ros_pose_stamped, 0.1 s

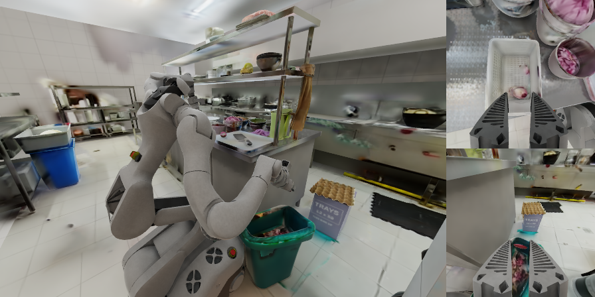R 485 -334 -160, 77 11 -63, 14 -99 0, 46. L 471 551 82, 23 -6 -97, -22 -98 1, 64. Camera -283 -690 352, 60 72 -34, 77 -64 -1
right_pose: {position: {x: 0.4847, y: -0.3336, z: -0.1597}, orientation: {x: -0.902, y: -0.063, z: -0.426, w: 0.029}}
right_gripper: {position: 0.0465}
left_pose: {position: {x: 0.4713, y: 0.5514, z: 0.0816}, orientation: {x: 0.987, y: -0.108, z: 0.118, w: 0.020}}
left_gripper: {position: 0.0636}

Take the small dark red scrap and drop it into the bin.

right_pose: {position: {x: 0.4842, y: -0.3307, z: -0.1598}, orientation: {x: -0.903, y: -0.062, z: -0.424, w: 0.032}}
right_gripper: {position: 0.0663}
left_pose: {position: {x: 0.4736, y: 0.5506, z: 0.0665}, orientation: {x: 0.985, y: -0.126, z: 0.120, w: 0.018}}
left_gripper: {position: 0.0645}
